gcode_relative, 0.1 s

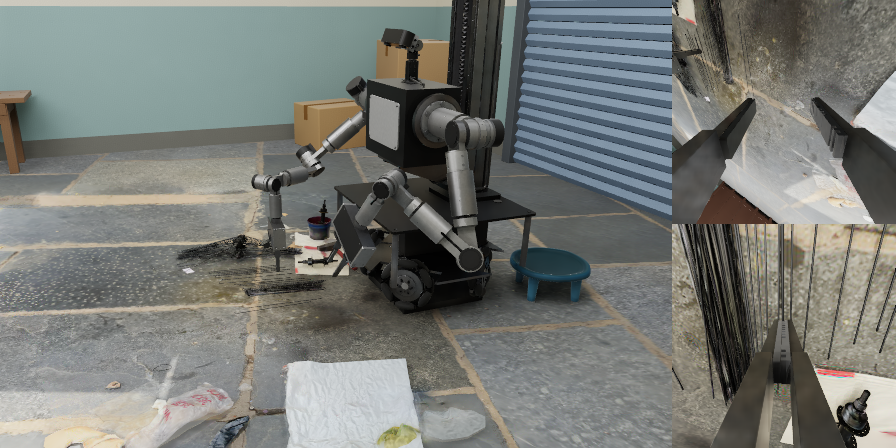R 387 -231 57, 1 4 -100, -12 -99 -4, 1. L 345 241 255, 26 -48 -84, -1 87 -50, 46. Camera 862 1675 937, -32 -88 -34, -94 34 0

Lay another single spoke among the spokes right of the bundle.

T1 G91 G1 X3.6 Y-23.6 Z-0.5 A0.1 B0.0 C0.2 S0.0
T2 G91 G1 X0.0 Y0.0 Z0.0 A0.0 B0.0 C0.0 S46.9
